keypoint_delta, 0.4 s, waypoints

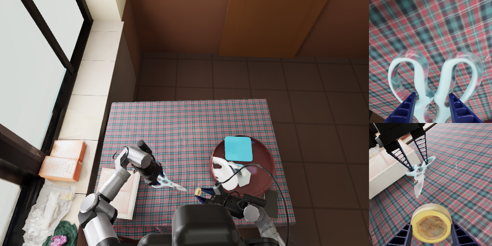R 86 1198 245, -83 37 42, 55 36 75, 44. L -113 1251 321, 27 96 -11, 38 0 92, 40. Camera 1324, 1 88 47, 100 -1 0

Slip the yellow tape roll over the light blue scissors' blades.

R492509499521506531471474465 L507504504487500458517500534
